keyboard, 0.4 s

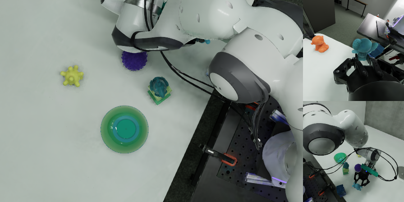R 160 1257 262, 81 54 -22, -8 -26 -96, 38. Camera 1363, 0 100 4, 100 0 0

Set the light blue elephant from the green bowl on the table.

> d5 f38 w7 i9 e7 l6 x38
